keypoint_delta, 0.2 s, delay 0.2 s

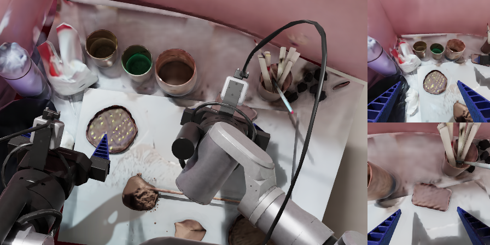R 89 1178 300, 16 83 53, 95 2 -31, 103. L -189 1035 241, 23 58 78, 96 -2 -27, 103. Camera 1230, 0 97 24, 100 0 0

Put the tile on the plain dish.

R503507505500501502509497499
